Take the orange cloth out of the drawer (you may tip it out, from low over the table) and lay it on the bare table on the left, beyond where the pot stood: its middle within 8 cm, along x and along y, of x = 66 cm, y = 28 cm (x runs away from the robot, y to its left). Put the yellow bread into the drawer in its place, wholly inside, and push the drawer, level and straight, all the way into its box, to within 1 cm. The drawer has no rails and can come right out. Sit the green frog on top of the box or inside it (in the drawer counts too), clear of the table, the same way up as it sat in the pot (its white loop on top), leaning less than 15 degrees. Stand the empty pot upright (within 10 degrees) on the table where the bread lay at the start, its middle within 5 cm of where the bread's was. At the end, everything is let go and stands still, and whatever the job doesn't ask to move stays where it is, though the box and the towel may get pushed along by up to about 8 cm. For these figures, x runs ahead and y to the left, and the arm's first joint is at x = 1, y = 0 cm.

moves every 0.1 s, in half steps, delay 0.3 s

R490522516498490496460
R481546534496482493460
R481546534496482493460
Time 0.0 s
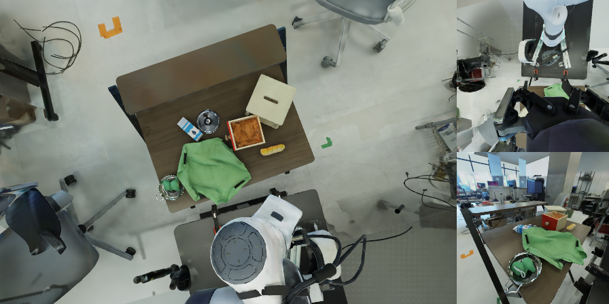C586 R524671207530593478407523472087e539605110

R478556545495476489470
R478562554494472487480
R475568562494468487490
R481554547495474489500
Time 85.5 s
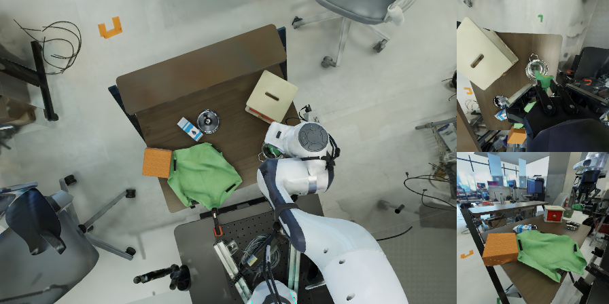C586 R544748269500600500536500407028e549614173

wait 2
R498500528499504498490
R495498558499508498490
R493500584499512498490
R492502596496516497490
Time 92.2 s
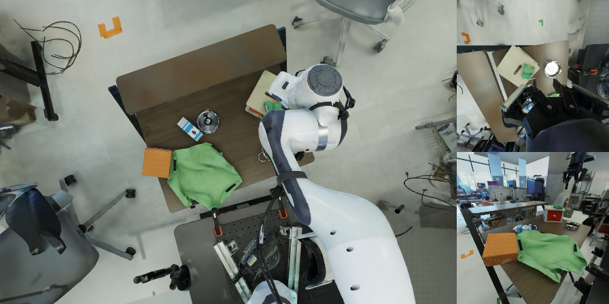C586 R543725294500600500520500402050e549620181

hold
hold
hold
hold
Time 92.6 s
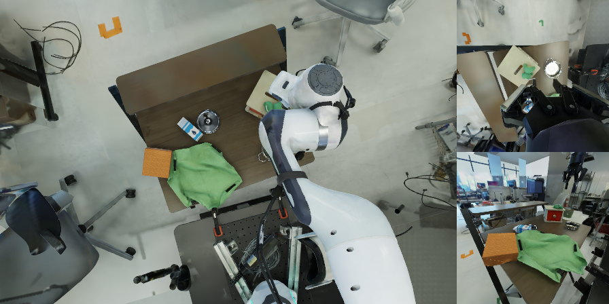C586 R543725295500600501520501402050e549620181

done
